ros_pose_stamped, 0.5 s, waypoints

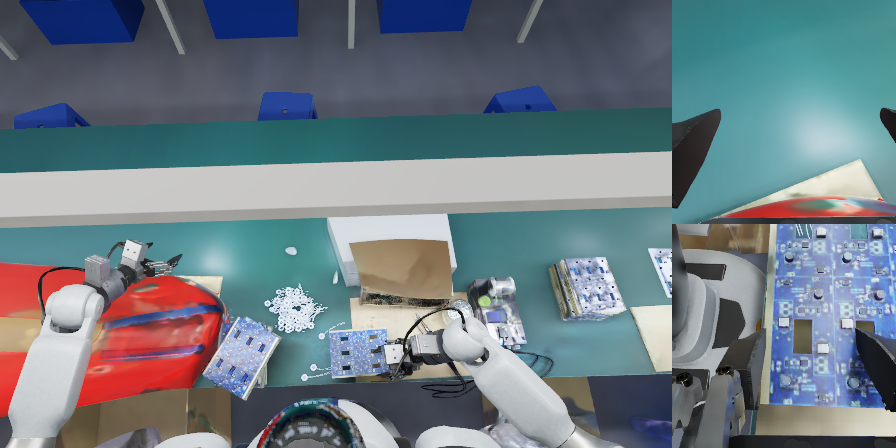R 221 -135 61, -5 62 -78, 100 6 -2, 58. L 528 447 195, 73 -32 -60, -39 -92 1, 98. Camera 76 -39 1175, 47 0 -88, -3 -100 -2
right_pose: {position: {x: 0.2213, y: -0.1354, z: 0.0613}, orientation: {x: -0.648, y: -0.687, z: -0.220, w: 0.245}}
right_gripper: {position: 0.0577}
left_pose: {position: {x: 0.5283, y: 0.4473, z: 0.1946}, orientation: {x: 0.877, y: -0.179, z: 0.436, w: 0.092}}
left_gripper: {position: 0.0984}

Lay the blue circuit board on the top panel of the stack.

right_pose: {position: {x: 0.2358, y: -0.0371, z: 0.1578}, orientation: {x: -0.475, y: -0.818, z: -0.163, w: 0.281}}
right_gripper: {position: 0.0448}
